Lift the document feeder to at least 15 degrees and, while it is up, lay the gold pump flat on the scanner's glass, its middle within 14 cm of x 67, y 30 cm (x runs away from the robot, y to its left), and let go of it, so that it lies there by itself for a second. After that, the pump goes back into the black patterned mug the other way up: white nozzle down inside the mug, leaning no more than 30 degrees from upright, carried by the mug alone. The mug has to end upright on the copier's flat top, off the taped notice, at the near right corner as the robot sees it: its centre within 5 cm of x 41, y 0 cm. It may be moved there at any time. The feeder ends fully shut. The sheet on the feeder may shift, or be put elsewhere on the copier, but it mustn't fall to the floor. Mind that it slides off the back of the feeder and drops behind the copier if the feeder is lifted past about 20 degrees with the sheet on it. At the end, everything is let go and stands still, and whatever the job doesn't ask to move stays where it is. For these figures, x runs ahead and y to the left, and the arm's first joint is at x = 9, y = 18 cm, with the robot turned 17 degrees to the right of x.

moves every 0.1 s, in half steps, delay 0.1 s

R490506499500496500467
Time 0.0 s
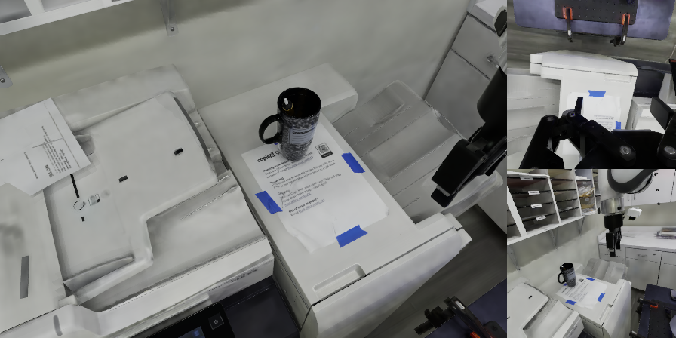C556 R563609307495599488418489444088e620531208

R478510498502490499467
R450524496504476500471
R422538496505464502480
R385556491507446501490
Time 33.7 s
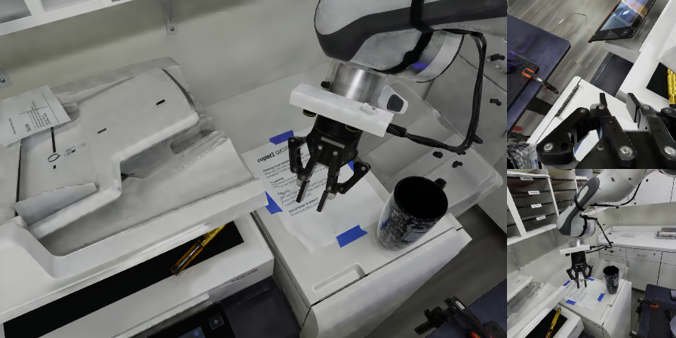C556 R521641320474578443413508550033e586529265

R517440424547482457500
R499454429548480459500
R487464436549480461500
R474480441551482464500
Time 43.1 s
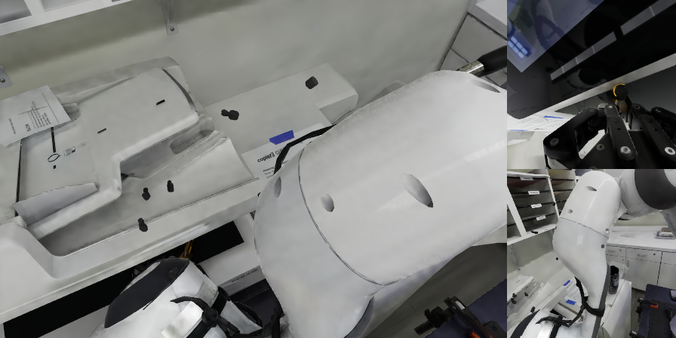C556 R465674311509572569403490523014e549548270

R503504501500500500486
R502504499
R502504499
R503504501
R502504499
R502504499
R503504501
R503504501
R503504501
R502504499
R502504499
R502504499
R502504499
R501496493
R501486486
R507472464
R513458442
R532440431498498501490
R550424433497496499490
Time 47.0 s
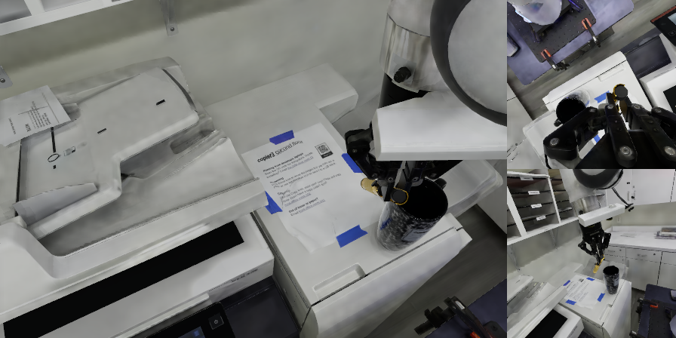C556 R540604303509598484401510505014e613525224

R597450533447500512490
R591468536447500512490
R573486532452500509490
R560494528456498507490
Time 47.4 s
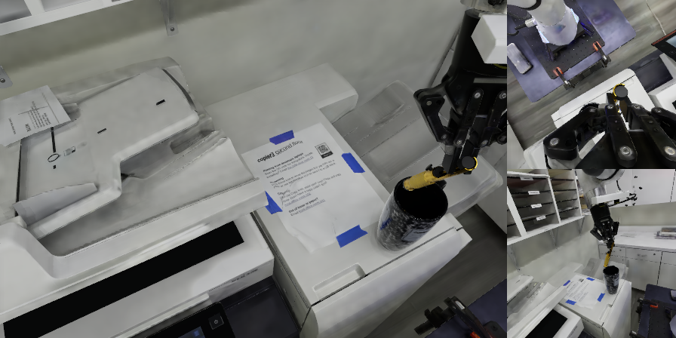C556 R560597309500591458400502506014e612524231

R537494521466498505490
R520490516474498503490
R508482509482498501490
R499474503488498500490
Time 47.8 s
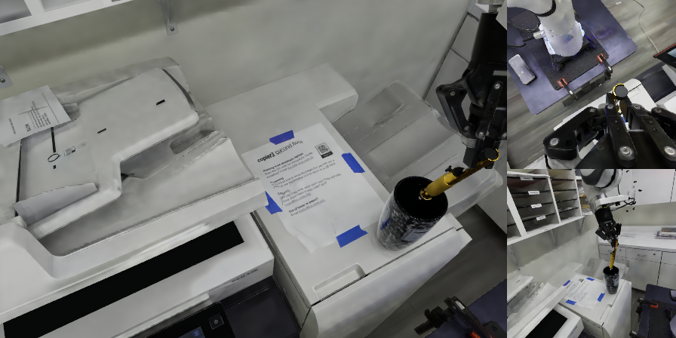C556 R567600312497584446400500506014e608523238

R496472500491498500490
R495470498493498499490
R496472497493498499490
R496474497493498499490
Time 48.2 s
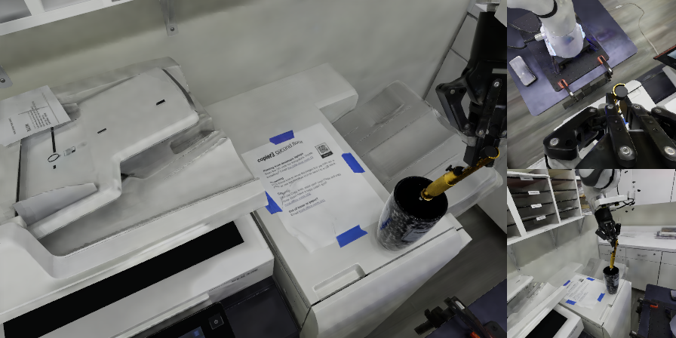C556 R567600312497583444400500506014e606523240

R496480500
R497488502
R498496501
hold
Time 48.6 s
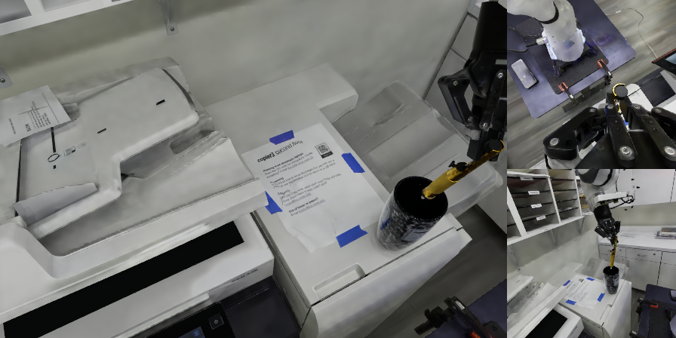C556 R567597312497582442400500505014e605523242

hold
hold
hold
hold
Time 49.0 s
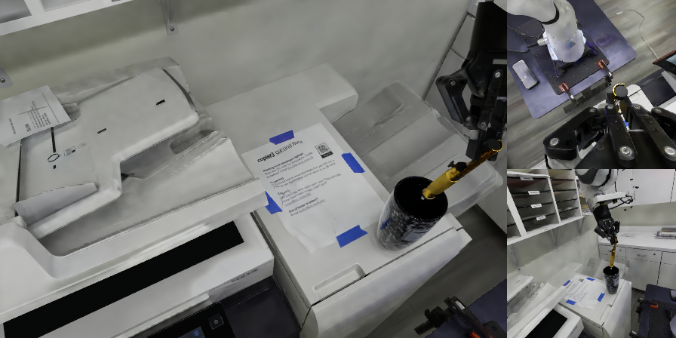C556 R567597312498581442400500505014e604523242

R501514497
R503530496
R504572503
R503612510
R504642519
R505658520
R505648520
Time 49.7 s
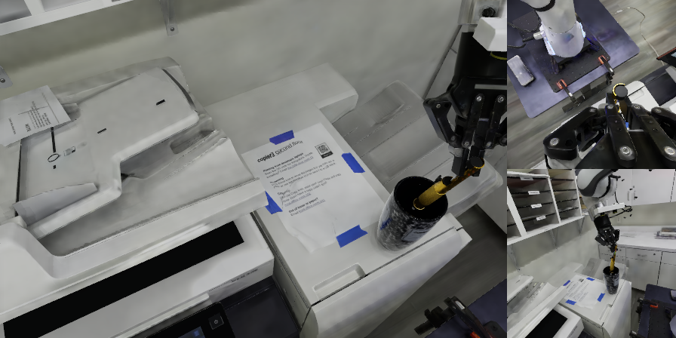C556 R567610314497581441400500505014e602523245

R504634519
R502604515
R501580513
R501560511
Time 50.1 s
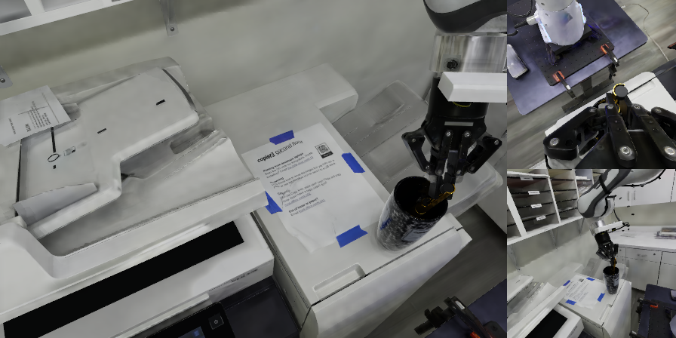C556 R567629317499580440400501504014e598524252

R500552509505502502490
R501542506505502502490
R502538503
R501528502
